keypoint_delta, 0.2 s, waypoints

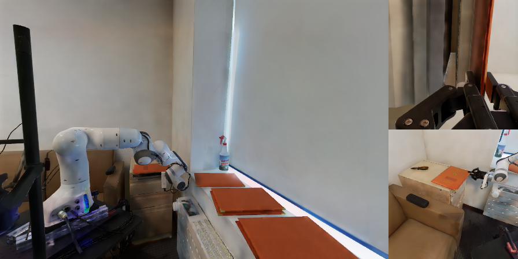R -233 554 1434, -44 0 90, 0 -100 0, 16. Camera 546, 0 11 99, 100 -3 0

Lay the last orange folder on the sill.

R501468498499483499499514499
